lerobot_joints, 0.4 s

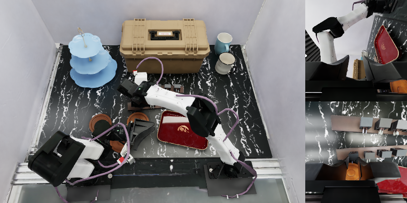R joints 57 132 112 -50 29 51, 338 81 55, 57 -3 -82, -2 -100 2, 30. L joints -33 78 5 81 66 82, 146 39 177, -16 -99 6, -2 -6 -100, 48. Camera -164 50 946, 49 -3 -87, -5 -100 0
{"right_j1.pos": 56.5, "right_j2.pos": 132.1, "right_j3.pos": 111.7, "right_j4.pos": -49.5, "right_j5.pos": 29.0, "right_j6.pos": 50.7, "right_grip.pos": 33, "left_j1.pos": -32.8, "left_j2.pos": 78.0, "left_j3.pos": 4.8, "left_j4.pos": 80.7, "left_j5.pos": 65.9, "left_j6.pos": 82.2, "left_grip.pos": 53}

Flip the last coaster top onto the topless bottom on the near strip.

{"right_j1.pos": 56.6, "right_j2.pos": 132.5, "right_j3.pos": 112.3, "right_j4.pos": -50.4, "right_j5.pos": 29.1, "right_j6.pos": 50.9, "right_grip.pos": 51, "left_j1.pos": -32.8, "left_j2.pos": 78.0, "left_j3.pos": 4.8, "left_j4.pos": 80.7, "left_j5.pos": 65.9, "left_j6.pos": 82.2, "left_grip.pos": 54}
